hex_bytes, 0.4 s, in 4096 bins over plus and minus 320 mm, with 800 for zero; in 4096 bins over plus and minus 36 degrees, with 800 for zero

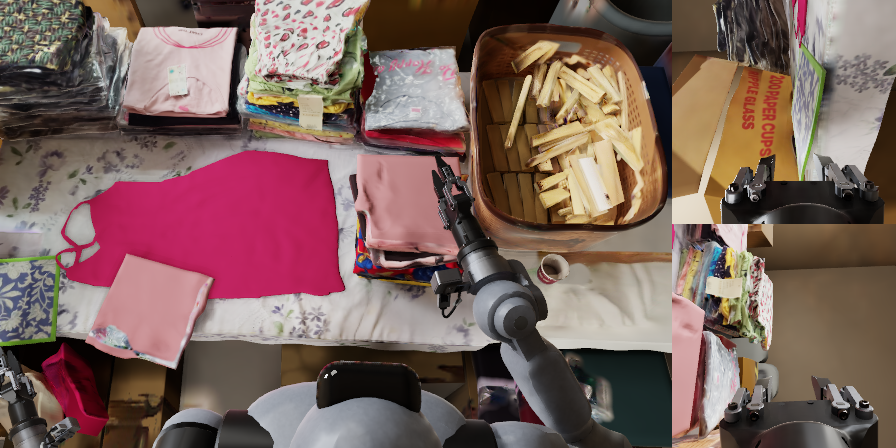R 191 872 520, -28 10 96, -3 -100 9, 46. L -711 1216 256, -50 4 87, 1 100 -4, 43. Camera 1248, 1 91 42, 100 -1 0

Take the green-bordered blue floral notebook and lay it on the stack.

8008008008008008007BB8628697A787F85B7F3811
